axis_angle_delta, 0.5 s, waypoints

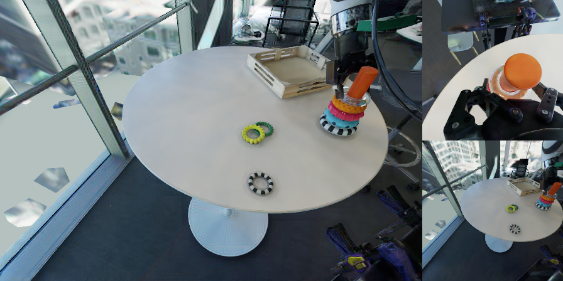R 511 -94 114, -58 9 -81, 16 99 -1, 88. Camera 276 493 443, 60 -33 -73, -48 -88 1

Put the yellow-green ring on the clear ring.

position: 5.3 3.0 2.7; rotation: -0.41 -0.90 -0.14 6.2
